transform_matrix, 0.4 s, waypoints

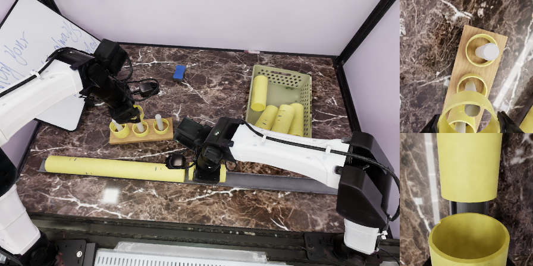R 208 -19 61, 0 15 -99, 100 -9 -1, 52. L 382 186 119, 11 -26 -96, -92 -39 0, 52. Camera 0 5 724, 45 -3 -89, -2 -100 2
right matrix: 0.090 0.996 0.002 0.208 0.984 -0.089 0.154 -0.019 0.153 -0.012 -0.988 0.061; gripper: 0.052
left matrix: 0.377 -0.920 0.106 0.382 -0.882 -0.392 -0.261 0.186 0.282 0.005 -0.959 0.119; gripper: 0.052

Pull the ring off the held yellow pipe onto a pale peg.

right matrix: 0.092 0.996 0.003 0.210 0.983 -0.092 0.161 -0.003 0.160 -0.011 -0.987 0.031; gripper: 0.012
left matrix: 0.382 -0.919 0.100 0.377 -0.881 -0.395 -0.260 0.186 0.278 0.011 -0.960 0.066; gripper: 0.011
